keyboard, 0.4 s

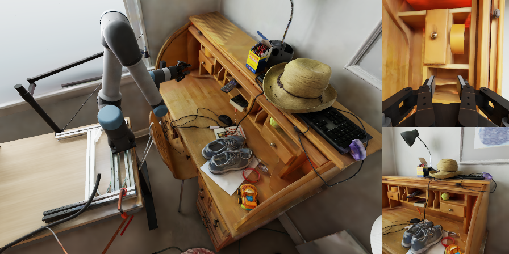R -18 692 1021, 76 20 62, 16 -98 12, 35. Camera 1139, 0 78 63, 100 0 0

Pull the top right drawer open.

> a8 f4 s101 k6 e3 j9 z25
